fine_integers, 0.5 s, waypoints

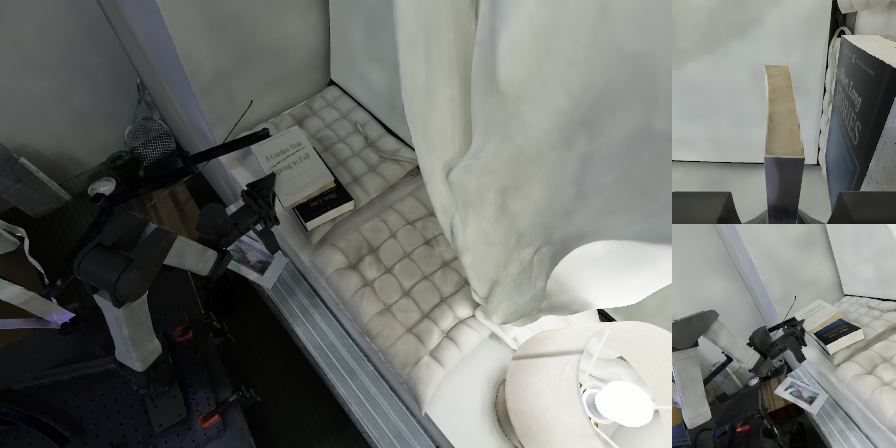R 416 276 173, 97 25 6, 5 2 -100, 20. Camera 297 -271 891, 24 43 -87, 88 -48 0
41583,27562,17262,-12661,9942,-10384,2036

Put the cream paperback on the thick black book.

41373,26807,12212,-13454,10399,-10296,0
